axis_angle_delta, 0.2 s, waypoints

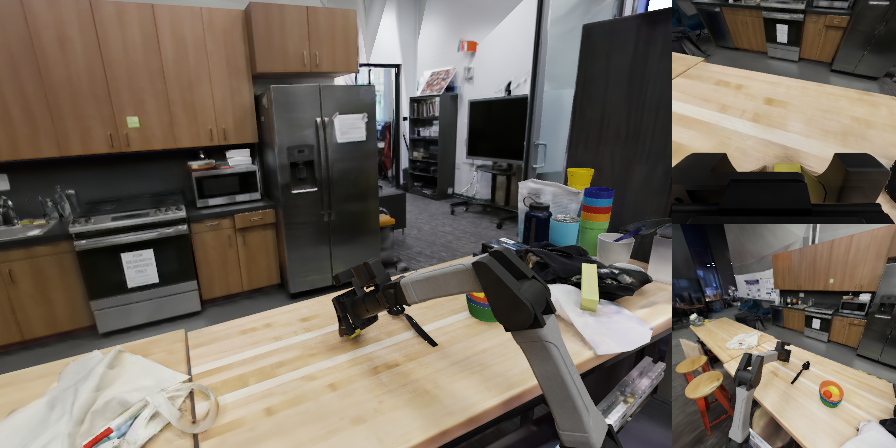R 543 171 18, 79 22 -58, 26 -96 -1, 49. Camera -213 547 572, 87 -41 -29, -44 -90 -6

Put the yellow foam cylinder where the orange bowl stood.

position: -0.5 -0.2 1.7; rotation: -0.36 0.14 -0.92 0.1
